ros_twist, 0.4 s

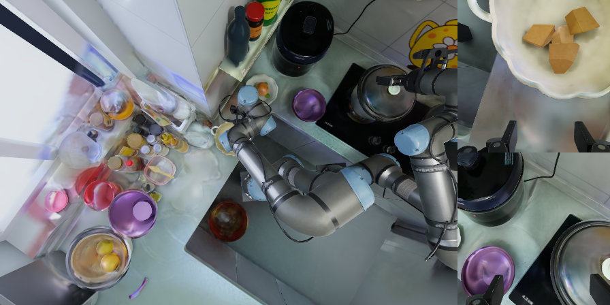R 378 -272 428, 48 0 -88, 0 -100 0, 88. L 364 252 117, 0 0 -100, 28 96 0, 61. Camera 79 353 1202, 10 -1 -100, -9 -100 0

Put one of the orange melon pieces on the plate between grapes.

right_twist: {linear: {x: 0.000, y: 0.000, z: 0.000}, angular: {x: 0.00, y: 0.00, z: 0.00}}
right_gripper: {position: 0.088}
left_twist: {linear: {x: -0.154, y: 0.118, z: -0.015}, angular: {x: 0.00, y: 0.00, z: 0.28}}
left_gripper: {position: 0.061}
